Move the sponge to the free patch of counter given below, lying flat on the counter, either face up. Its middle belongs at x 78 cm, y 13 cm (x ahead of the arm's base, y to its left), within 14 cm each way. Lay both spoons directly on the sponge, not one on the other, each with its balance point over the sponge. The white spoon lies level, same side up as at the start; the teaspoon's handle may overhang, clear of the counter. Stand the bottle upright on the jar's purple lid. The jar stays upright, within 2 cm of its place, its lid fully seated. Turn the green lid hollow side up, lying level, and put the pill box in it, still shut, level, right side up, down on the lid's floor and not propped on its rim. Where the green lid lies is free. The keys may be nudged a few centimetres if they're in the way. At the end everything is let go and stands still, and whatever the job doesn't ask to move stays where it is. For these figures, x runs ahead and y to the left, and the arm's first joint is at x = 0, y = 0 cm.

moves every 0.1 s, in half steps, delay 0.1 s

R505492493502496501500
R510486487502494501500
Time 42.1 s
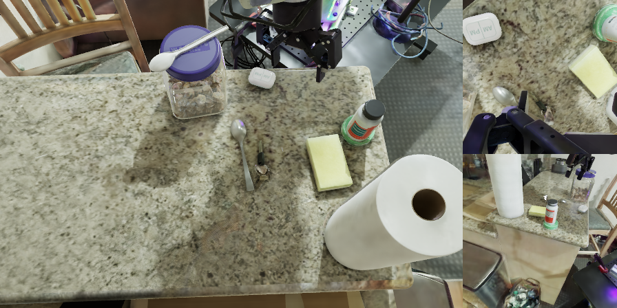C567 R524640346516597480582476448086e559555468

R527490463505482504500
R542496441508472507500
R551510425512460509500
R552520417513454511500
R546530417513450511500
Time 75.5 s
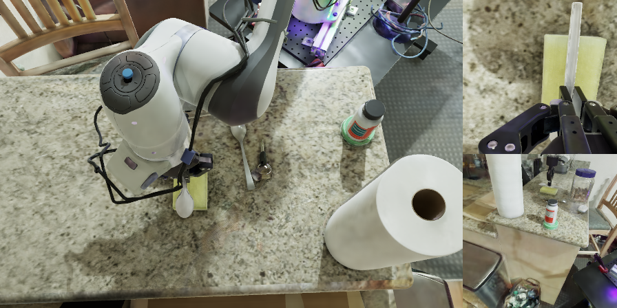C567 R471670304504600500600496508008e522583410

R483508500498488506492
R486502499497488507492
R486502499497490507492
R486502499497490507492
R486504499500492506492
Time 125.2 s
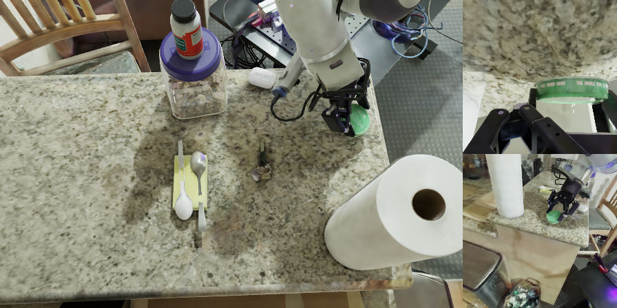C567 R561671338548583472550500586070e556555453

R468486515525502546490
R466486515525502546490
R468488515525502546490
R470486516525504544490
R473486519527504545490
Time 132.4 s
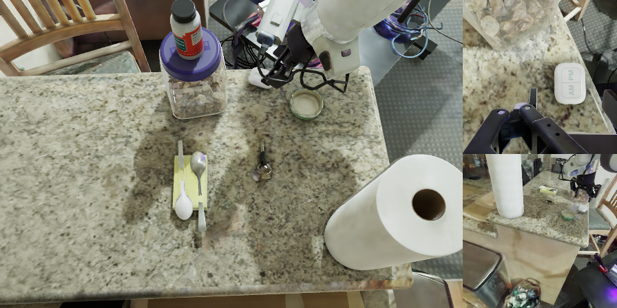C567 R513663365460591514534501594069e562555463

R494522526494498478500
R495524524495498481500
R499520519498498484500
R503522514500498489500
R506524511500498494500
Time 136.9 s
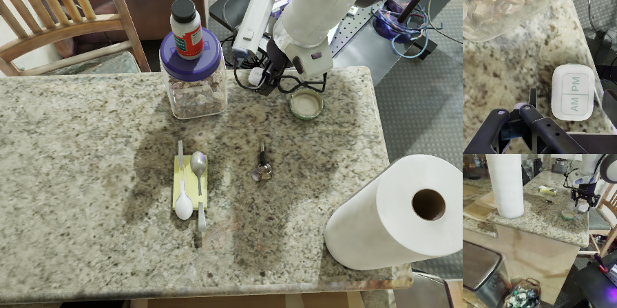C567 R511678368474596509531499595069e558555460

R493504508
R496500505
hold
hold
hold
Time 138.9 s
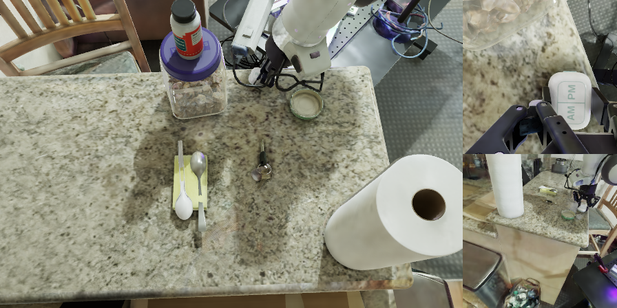C567 R509678369472595509532501595044e559555461

R541428477
R568428464
R586438452504498495490
R593450449504500495490
R571470461504502495490
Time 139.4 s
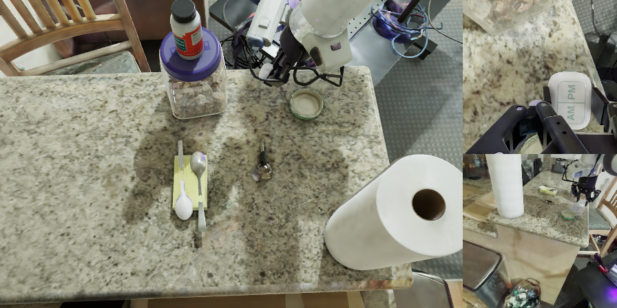C567 R516668364470595507531502595044e562555465

R567482460505504493490
R565490461505506493490
R566496459505506493490
R563498460507506494490
R557506464507506492490
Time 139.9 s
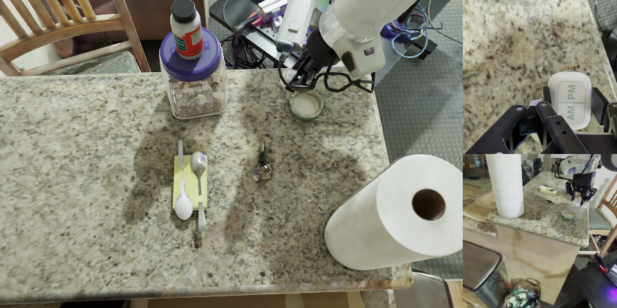C567 R527664358469595506530503595044e563555464

R547512469507506492490
R538516474506506491490
R534518479507506494490
R529514481505506493490
R526516484505504493490
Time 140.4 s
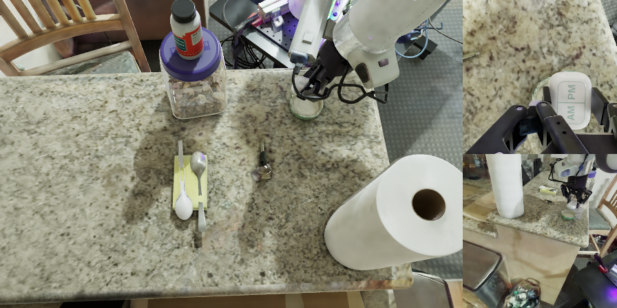C567 R532666355470595507530502595044e561555460

R520518487504504495490
R518520488504504495490
R516518487504504495490
R515514484
R513508484
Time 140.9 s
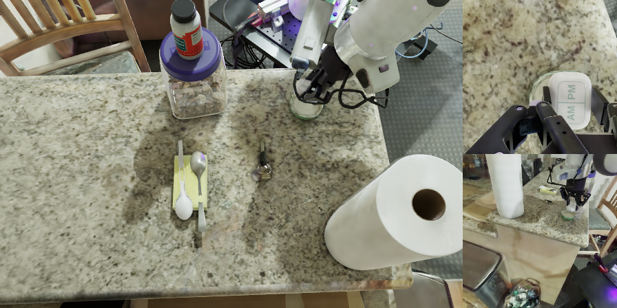C567 R534668355471595509531501595044e560555458

R513506484
R513504484
R513504484
R510504485
R506504490
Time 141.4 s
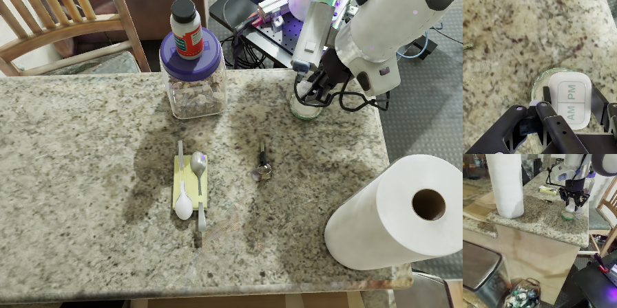C567 R535669354471595509531500595044e560555456

R501502496
hold
R498496506
R497496507
R500496506
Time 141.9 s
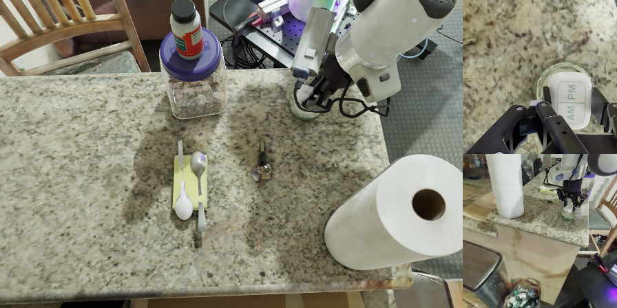C567 R535670352473596510532499595044e558555454

R500496506
R500496504
R499496504
R499496504
R499496504
R499496502
hold
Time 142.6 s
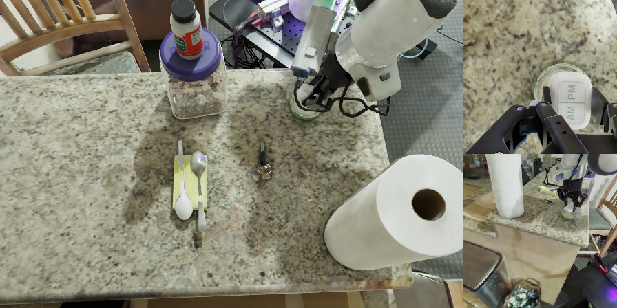C567 R535669353472596510532499595044e559555454

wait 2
R501504503
R501504503
R501504503
R501504503
R497512503
R496520500
R494522500
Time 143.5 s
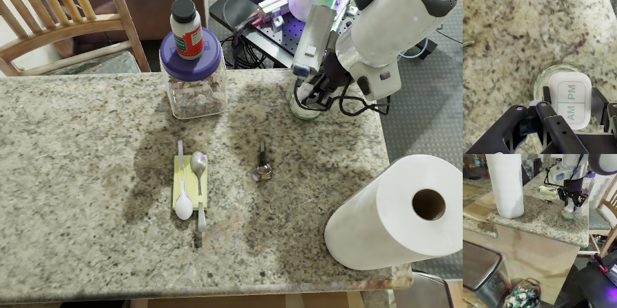C567 R535670353472596511532499595044e559555455

R493524495
R495526491
R494528487
R493526484
R494526483
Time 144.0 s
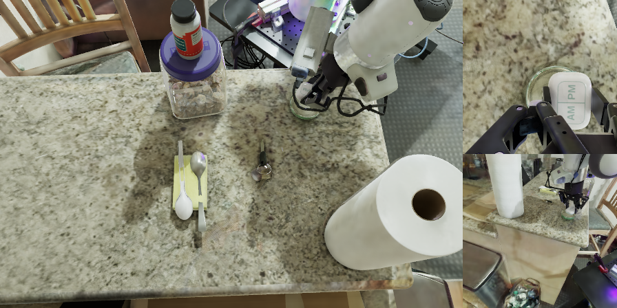C567 R535672355473595512532497595044e559555454

R492524482
R492520482495500502490
R491518484495500502490
R491514484495500502490
R491512484495500502490
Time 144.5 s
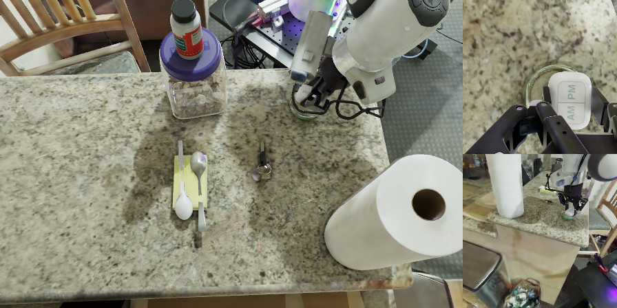C567 R535674355473596512532497595044e558555453

R491510484495500502490
R492510482493500502490
R492510486
R493508491
R495504496
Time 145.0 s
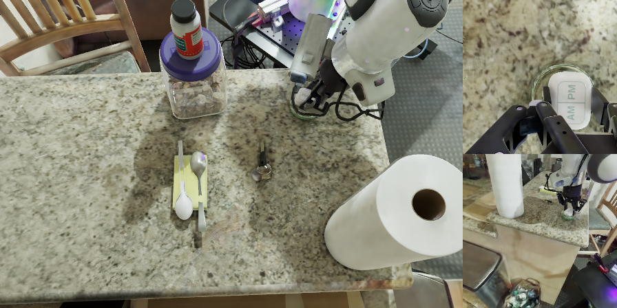C567 R535675353473596510532499595044e558555452

R496500499
hold
hold
hold
R500498500500500500519
R500498500500500500519
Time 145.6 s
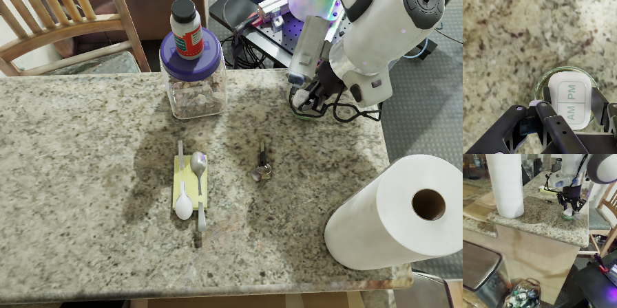C567 R534676353473596510532500595044e557556452

R500498500500500500519
R500498500500500500511
hold
hold
hold
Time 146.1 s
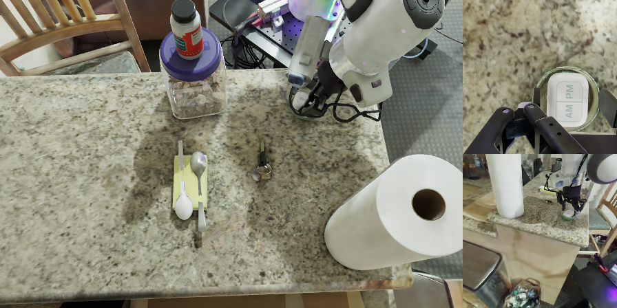C567 R534676353473596510532500595063e557556452

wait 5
R502486501
R502474501
R502448501502500501524
R503426503502500501524
R504392506504498500521
R508366507505498498511
R511394511506498496500
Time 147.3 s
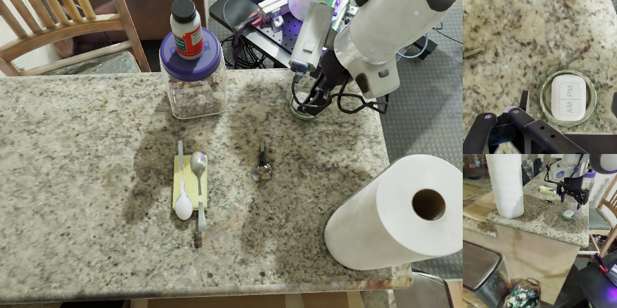C567 R533665352470595508533503594086e559555456

R513432510505498493500
R515474512506496491500
R513500511507496492500
R513506511507498492500
R511506511507498492500
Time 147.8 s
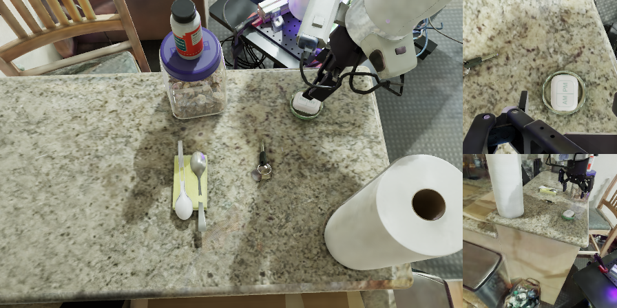C567 R533654352469595507533504594086e562555462

R510506506507498492500
R508504501504498495500
R507502498
R504500495
R501498496
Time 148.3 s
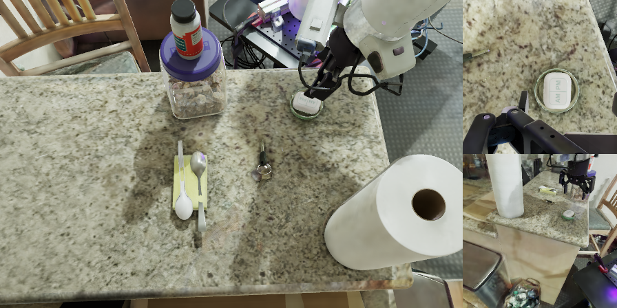C567 R534655353472595510532500595086e562555461

R500496496
R499498497
hold
hold
hold
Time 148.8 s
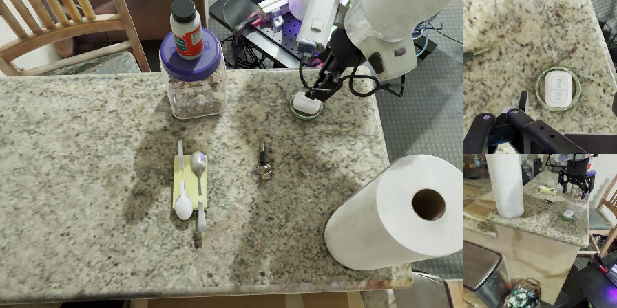C567 R534654353472596510532500595086e561555461

hold
hold
hold
hold
hold
